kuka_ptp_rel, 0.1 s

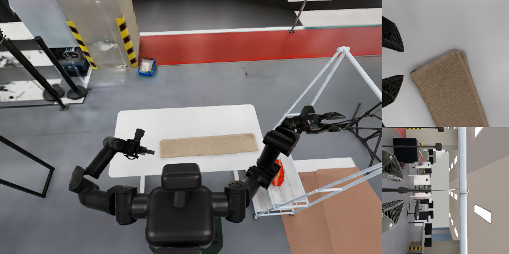R joints -41 -32 -27 -124 0 74 -49, 324 -738 663, 1 -99 16, -100 -1 1, 31. L joints -34 61 -34 -107 103 69 28, 423 234 130, 29 -32 -90, -36 -91 21, 38. Camera -141 -40 1411, 51 -1 -86, -2 -100 0

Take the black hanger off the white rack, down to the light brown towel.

R: PTP_REL {A1 -1.23, A2 -0.60, A3 -0.33, A4 1.46, A5 -0.42, A6 0.01, A7 0.51}
R: GRIP(30.0)
L: GRIP(36.9)
